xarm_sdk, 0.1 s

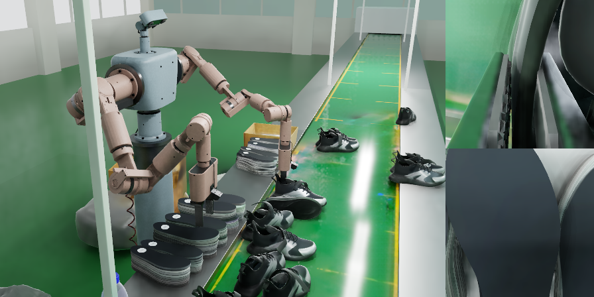R 423 -416 154, 0 0 -100, 1 -100 0, 82. L 559 163 50, 0 2 -100, 21 -98 -2, 9. Camera 948 -1676 890, -32 88 -34, 94 34 0
right.set_servo_cartesian([423.4, -416.1, 153.9, -179.9, -0.2, 0.6])
right.set_gripper_position(850)
left.set_servo_cartesian([559.1, 163.4, 50.3, -179.1, -0.3, 12.0])
left.set_gripper_position(91)

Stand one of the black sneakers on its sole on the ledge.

right.set_servo_cartesian([423.2, -416.1, 153.8, -179.8, -0.2, 0.6])
left.set_gripper_position(0)
